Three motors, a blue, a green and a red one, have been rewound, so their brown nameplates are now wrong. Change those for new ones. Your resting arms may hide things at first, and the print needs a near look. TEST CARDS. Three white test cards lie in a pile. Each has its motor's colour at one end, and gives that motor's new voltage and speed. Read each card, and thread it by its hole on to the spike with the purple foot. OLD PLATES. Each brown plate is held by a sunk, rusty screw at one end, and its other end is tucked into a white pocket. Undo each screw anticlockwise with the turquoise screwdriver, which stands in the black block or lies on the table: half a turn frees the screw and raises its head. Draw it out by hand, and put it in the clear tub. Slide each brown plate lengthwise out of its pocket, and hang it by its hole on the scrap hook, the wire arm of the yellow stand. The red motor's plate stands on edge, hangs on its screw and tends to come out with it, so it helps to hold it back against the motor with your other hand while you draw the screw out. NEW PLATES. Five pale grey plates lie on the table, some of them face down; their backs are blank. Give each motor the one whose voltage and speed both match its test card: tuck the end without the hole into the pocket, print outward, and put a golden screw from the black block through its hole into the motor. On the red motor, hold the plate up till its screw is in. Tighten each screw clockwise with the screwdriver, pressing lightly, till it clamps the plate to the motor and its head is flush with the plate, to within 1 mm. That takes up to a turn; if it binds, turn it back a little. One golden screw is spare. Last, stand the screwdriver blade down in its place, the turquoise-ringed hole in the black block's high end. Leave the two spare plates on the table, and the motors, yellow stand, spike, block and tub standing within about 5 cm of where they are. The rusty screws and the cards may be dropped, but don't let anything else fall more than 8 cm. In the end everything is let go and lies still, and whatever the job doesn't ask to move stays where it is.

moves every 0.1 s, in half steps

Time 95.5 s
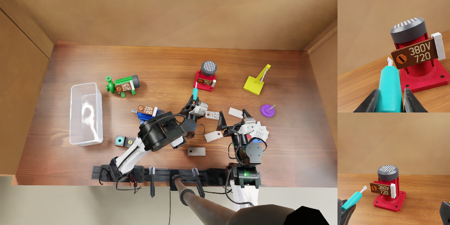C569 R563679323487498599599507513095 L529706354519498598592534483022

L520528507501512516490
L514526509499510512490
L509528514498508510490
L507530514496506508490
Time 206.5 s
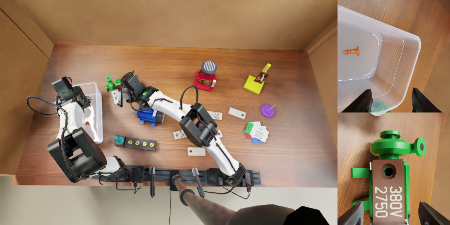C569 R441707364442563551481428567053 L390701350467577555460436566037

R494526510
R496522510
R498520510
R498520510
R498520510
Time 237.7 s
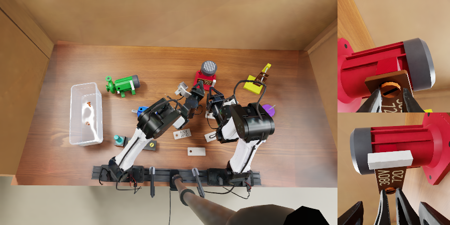C569 R548710363475514596499599485053 L538711376536504593521402496018

R504512534500508502500 L494502498490504456500
R504510532500508502500 L494502498490502458500
R503512528498506502500 L494502498490502464500
R503516526498506502500 L494502498490502464500
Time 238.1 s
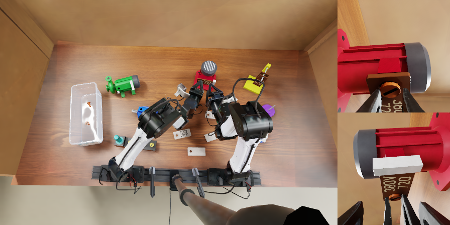C569 R548709366476512596499599488053 L538711376537501593504400500018

R503520526496506502500 L494504498490502462500
R503522526496506502500 L494504498490502464500
R503518520496506502500 L494504498493500474500
R505520516496506502500 L496504500495500484500
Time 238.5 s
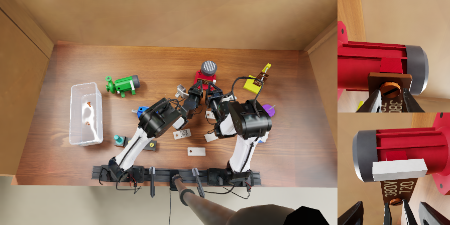C569 R547709368476511597498599489053 L538711376537500593491400503018

R505520512494506502500 L494504500497500488500
R507520512494506502500 L494504500498500492500
R507518512496506502500 L494504500498500492500
R507516512496506502500 L496504500
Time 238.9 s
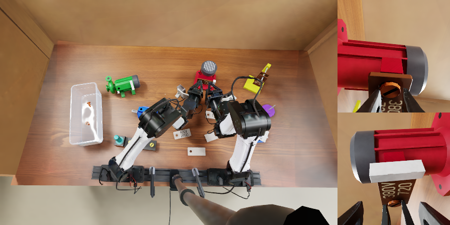C569 R548710369477511597498599488053 L538711376537499593487401504018

R504516508496506502500 L496504500
R504508506 L496504500
R502506504 L496504500
R502504502 L496504498
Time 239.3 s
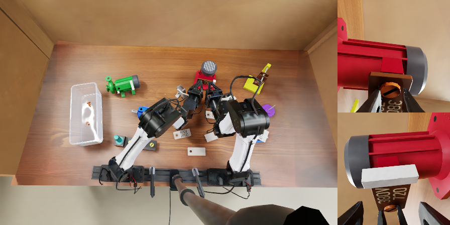C569 R548711370479512597497599487053 L538711376538499593485401505018

L496504498
L496504500
L496504500
L496504500
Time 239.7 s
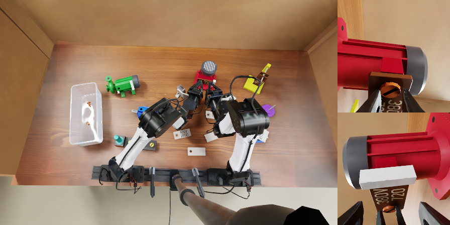C569 R548711370479512597497599487053 L538711376538499593485401505018

R498498508 L496504500
R499498514 L498504498
R497498518504500500500 L498504498
R499500512 L498504498
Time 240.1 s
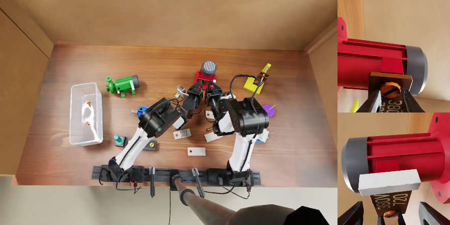C569 R548712372479512597497599487053 L538711376538499592485401505018

R498500510 L498504498
R499492514
R499492518506500500500
R499498514
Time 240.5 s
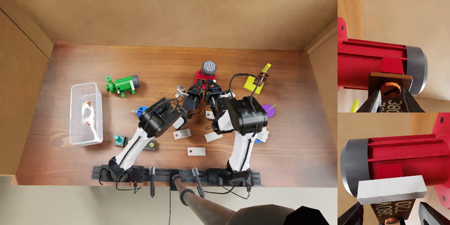C569 R548711374479511597497599488053 L538711376538499592485401505018

R500502508
R500496504
R502496502
hold
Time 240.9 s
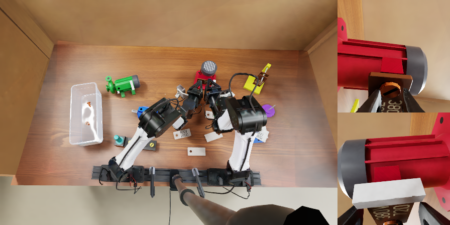C569 R547712375479511597497599489053 L538711376538499592485401505018

R502496500502500500493
R502496500502500500493
R502496500502500500486
R502498500500500498486
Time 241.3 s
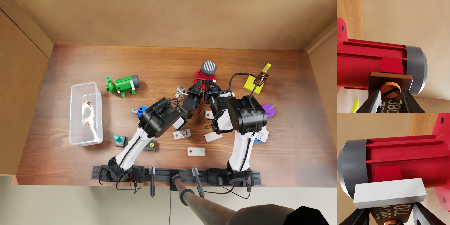C569 R547711375479510597497599489041 L538711376538499592486401504018

R502500500500500498486
R500498500500498498486
R500498500500498498493
R498498500500498500493
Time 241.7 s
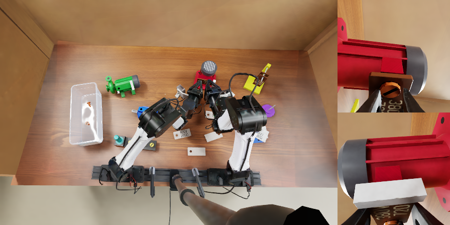C569 R547711375479510597497599489040 L538711376538499592486401504018

R498498500500498500493
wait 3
L500502500500500496500
L500502498498500492500
L498502492498500490500
L497502486498500490500
L497502482500498506500
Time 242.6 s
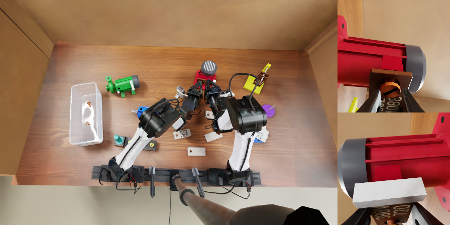C569 R547711375479510597497599489040 L538711375539498592483402505018

L495502478505498522500
L495502476508498536500
L495502474510496544500
L497498476512498545500
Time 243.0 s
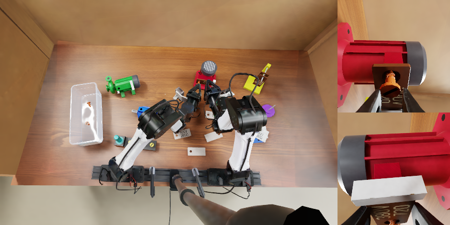C569 R547712375477511597499599489040 L536712371538501593499400502018

R504498500 L501494476512498547500
R504496500 L507488482512500533500
R504498500 L511478483509502518500
R504498500 L521434489510508502500
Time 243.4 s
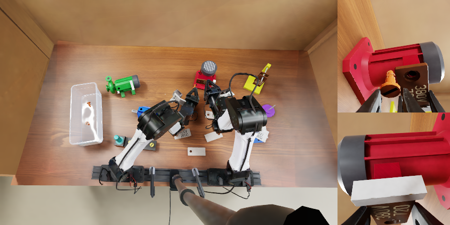C569 R547712375477511597498599489040 L532717369533508594519402502018

L527408489510510496500
L520384495512512489500
L508372502513512487500
L496386502512512489500
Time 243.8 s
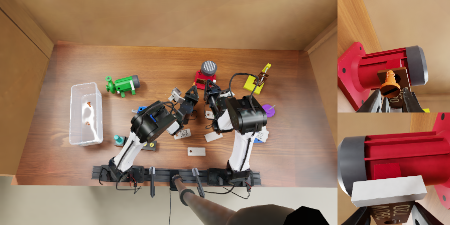C569 R547712375478510597497599488040 L529709368532509594521402502018

L488398509512512489500
L500416508512514489500
L518432501510516490500
L530444495510516492500
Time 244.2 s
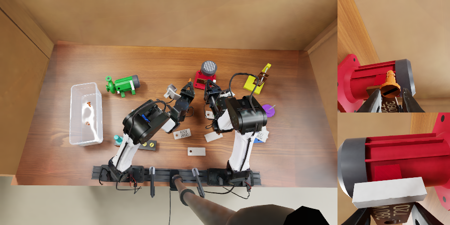C569 R547711375478510597497599489040 L524704370530508595521402502018

L532446494510516492500
L532444496510516490500
L532444496510516490500
L528450497510514492500
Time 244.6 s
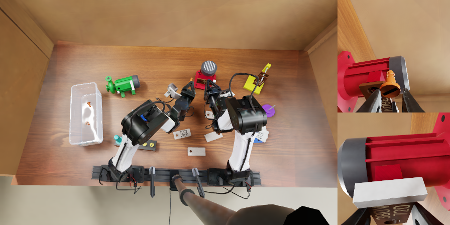C569 R547711375478510597497599489040 L526701370534506594519402500018

L522464499508510494500
L516478501504506496500
L510482504
L506486504
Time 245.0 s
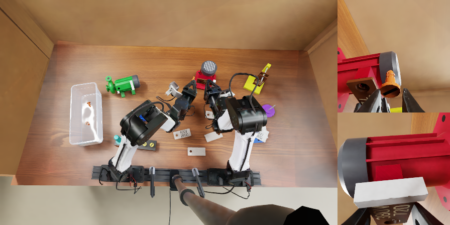C569 R547711375478510597497599489040 L528698369538504593517402497018

L502492502
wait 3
R494502498
R488502499
R488502499
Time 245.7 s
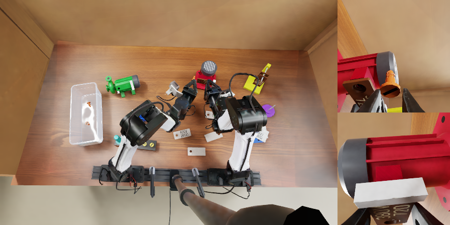C569 R547711375479510597497599489040 L528698370538504592517402497018

R484500501
R478500501
R478500501
R476500503
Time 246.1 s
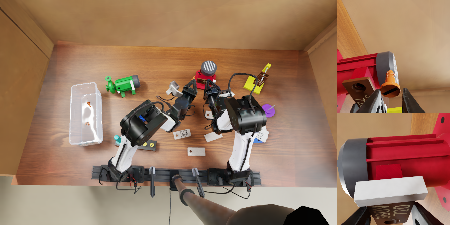C569 R547711375480510598497599489040 L528698370538504592517401497018

R470500505
R468500506
R470500505
R470500503500494500490
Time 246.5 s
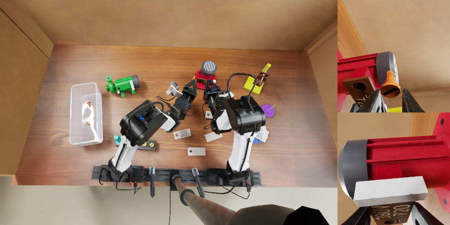C569 R547711375482510598497599489040 L528698370538504592517402497018

R468500504500492500490
R468500504500492500490
R468500504500492500490
R472500503500492500490
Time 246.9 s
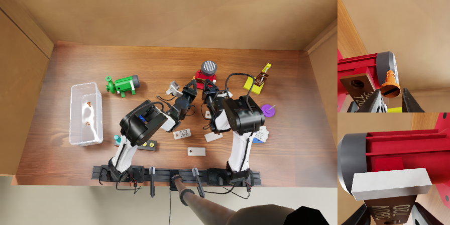C569 R544711375481510598497599489039 L528698370538504592517401497018

R486500503
R504502506
R506502504
R508502504
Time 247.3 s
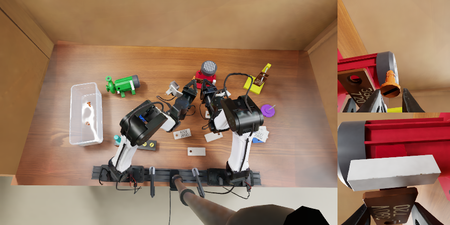C569 R542711376479510597497599489039 L528698370538504592517401497018

R506504502
R504504500
R504504500
R504504500
R504504500
R504504500
R504504500
R504504500
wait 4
L472498495496498502500
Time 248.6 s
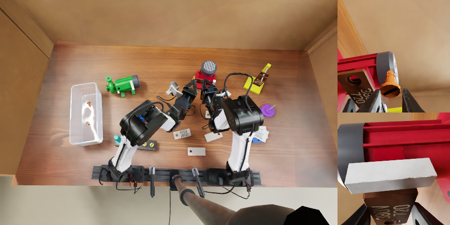C569 R543711376479510597498599489039 L528698370538504592517401497018

L441498491492494504500
L413500484488492505500
L425512490488494505500
R495500488 L425520488486496507500
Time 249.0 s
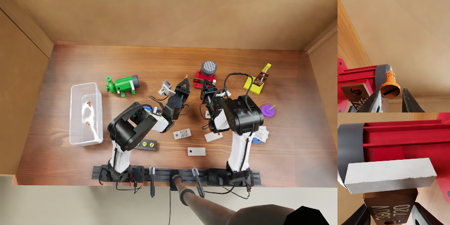C569 R543711376479510597498599489039 L519693369534506594517401500018

R493500474 L423526482482496509500
R490502462496500500490 L409522478482496509500
R492502466 L433516483488496505500
R508488464496502504490 L433518483488498507500
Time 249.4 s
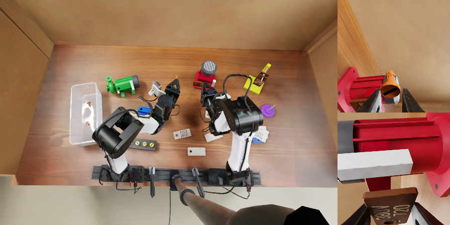C569 R543714372479514597498599486039 L506692366531513594520402507018

R528474459498506508490 L427528480482498509500
R542466452499508512490 L409524476480496509500
R534468466501508512490 L435516483488498505500
R540468466499508516490 L437518481488498507500
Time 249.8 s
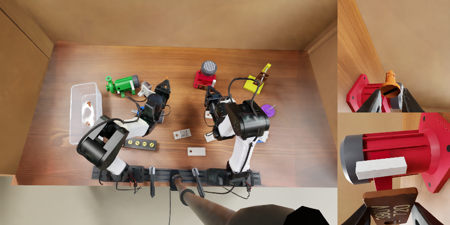C569 R548712366482516597496598483039 L495691364527520594522403514018

R548468460497508518490 L429532477483500511500
R562466453497510520490 L411528474481496511500
R540472464499506516490 L437520481488500509500
R538476464497504516490 L441520479488500509500
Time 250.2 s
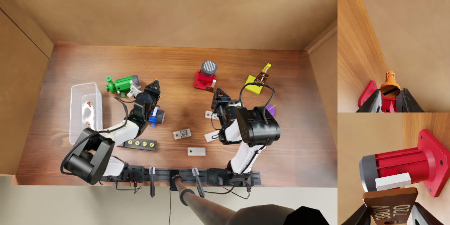C569 R558709361487517598488598481039 L483690362524526594523405521018

R542476458495504518490 L431532475483500511500
R556470451497508520490 L415530472481498513500
R534472462499504516490 L441522479488502509500
R534478466497502516490 L445526479488504509500
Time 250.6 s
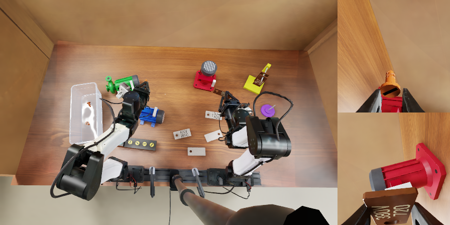C569 R567707355491520598481596479039 L471689360520532593525407527018

R544478466497504518490 L437536475483502511500
R558472461497506520490 L421536472479500513500
R535476468499502516490 L445528479486502509500
R533474478501500516490 L447528481488504509500
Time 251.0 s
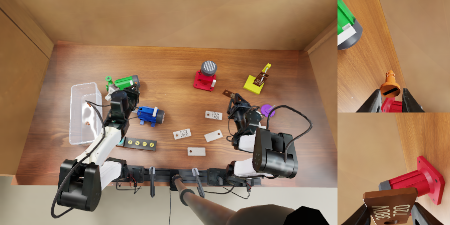C569 R577704351495523597473593477039 L459690357516539591527410534018

R541478486497502518490 L439534479484504509500
R558472491497506520490 L423534476481502511500
R538460502505502514490 L451524484488504509500
R541450514509502512490 L453514488490506508500
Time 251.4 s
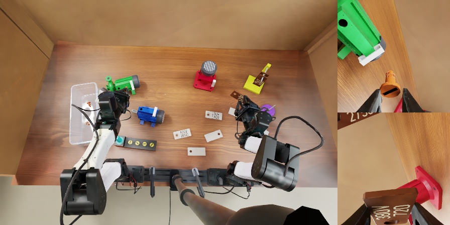C569 R586704349498529596464589473039 L447694354512548587529414543018

R547456518505502514490 L441514489490504508500
R563452521503506516490 L423512488488502511500
R543452518507502512490 L448506495494504508500
R543452518506502510490 L450506494494506508500
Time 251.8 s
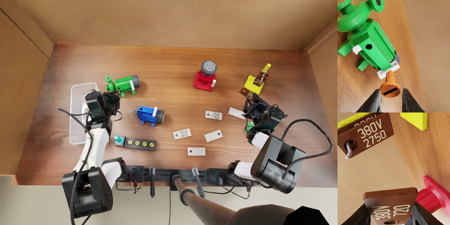C569 R596702351500531595457586472039 L436695351508553585530418549018

R549458518503504512490 L439512491488506509500
R565454521503508514490 L423516488486502509500
R547460520504504510490 L448514495490506508500
R541474520503504512490 L448516493490506508500
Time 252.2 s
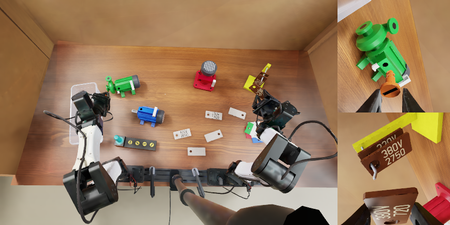C569 R606697353503532595452583473039 L425696349504558581531422554018

R541484522499504514490 L437520491488504507500
R551484526499506514490 L419520488486502507500
R539480520502504510490 L444518493490504506500
R523488523504500506490 L444516493490506508500
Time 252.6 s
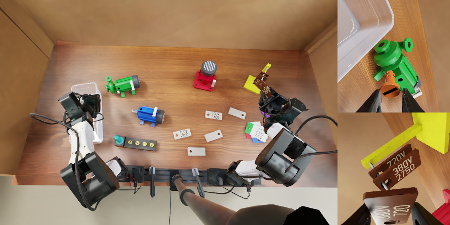C569 R613697356504534594447580473039 L413697347500563578531426560018

R513500527 L435520489486504507500
R511504529 L423522488486502507500
R509496526 L442518493490504506500
R503486518 L452518494492504506500
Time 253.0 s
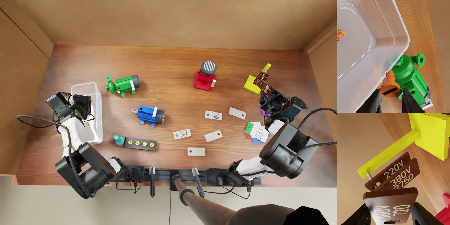C569 R615700359504536593445579472039 L403698345497567574532430564018

R501482514 L456518494492504504500
R499480512 L456520492490502502500
R499480512 L462520494492504502500
R496482510 L470520495492504502500
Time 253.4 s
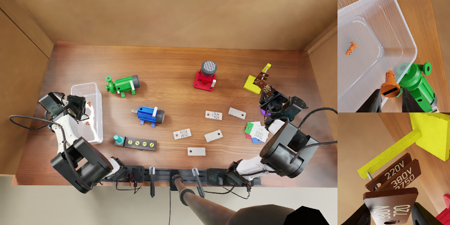C569 R616700359504536593445579472039 L397698344495569572533433567018

R496482510 L474520495494504500500
R498486508 L478520495494502500500
R498490506 L478520495
R496494504 L478520495494502498500
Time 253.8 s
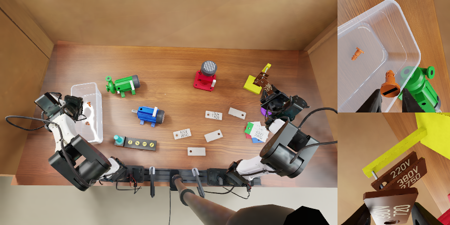C569 R616698360504534594445579474039 L393699343494570571534435568018

R496496502 L478520495494502498500
R496498502 L482520497
R496498502 L490520498496502498520
R496498502 L494520498496502496520
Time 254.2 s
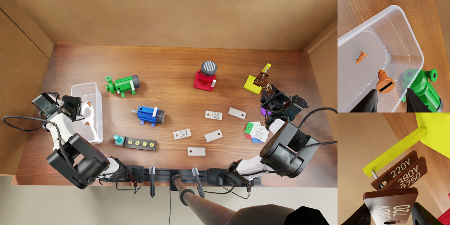C569 R616698360504533594445579474039 L391699342493571570535436568031

L494518498496502496511
L494520498
L494520500
L498516498
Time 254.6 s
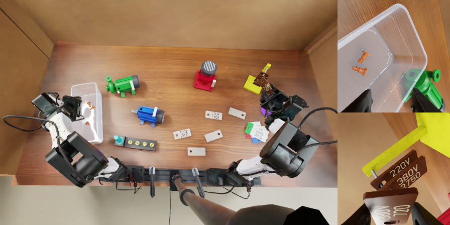C569 R616698360503533594445579474039 L391701342494572569534437569037

L498508500
hold
hold
hold
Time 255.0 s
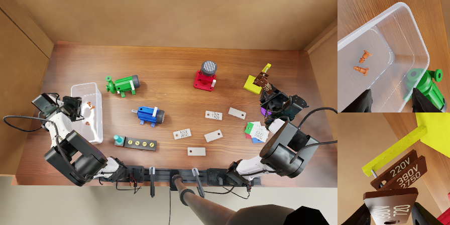C569 R616698360503533594445579474039 L391701342495573569534437569037

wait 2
R502498502
R502498506
R502500508
R500504508
R502508504
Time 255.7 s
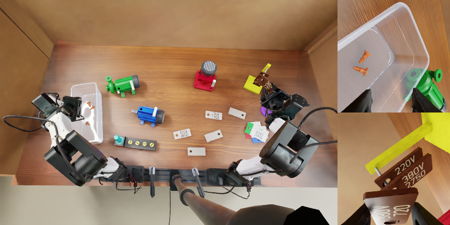C569 R616697361503532595446580475039 L391701342495572569534437569037

R502510502
R504514502
R504516502
R506518504
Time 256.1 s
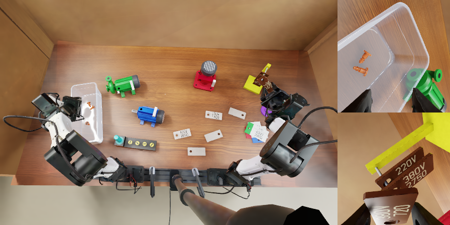C569 R616697362503532595446580475040 L391701342495572569534437569037

R506518504
R506516504
R504516502
R504516504
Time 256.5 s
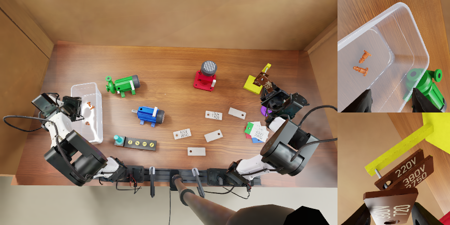C569 R616697362503532595446580475040 L391701342495572569534437569037

R504518504
R506518502
R506518502
R504518500
